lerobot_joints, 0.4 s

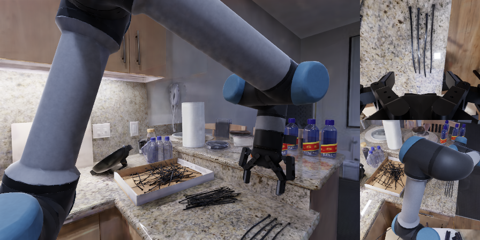R joints -203 -72 98 -104 -94 -18, 530 -101 143, -23 3 -97, -9 -100 -1, 85. Camera 44 -297 365, 68 73 -7, 73 -68 -2
{"j1.pos": -203.4, "j2.pos": -71.6, "j3.pos": 98.3, "j4.pos": -103.7, "j5.pos": -93.8, "j6.pos": -17.7, "grip.pos": 99}

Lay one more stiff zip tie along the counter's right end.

{"j1.pos": -203.4, "j2.pos": -71.9, "j3.pos": 97.9, "j4.pos": -103.5, "j5.pos": -93.8, "j6.pos": -17.7, "grip.pos": 100}
